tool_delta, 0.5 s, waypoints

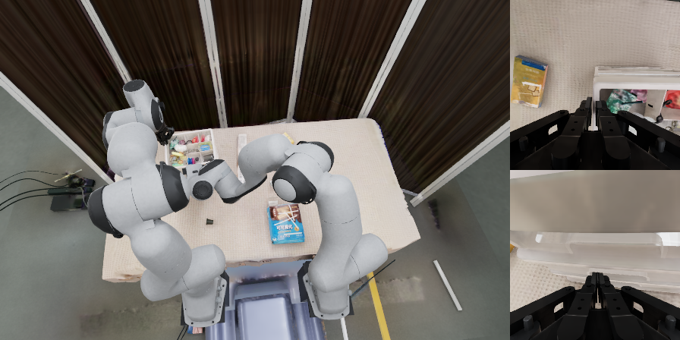R -307 1140 562, -33 80 49, 93 20 30, 1. L -412 984 680, -1 100 1, 98 1 18, 5. Camera 1226, -2 88 48, 100 2 0

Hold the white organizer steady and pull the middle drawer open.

R462492471501500500499 L499502508499499500495
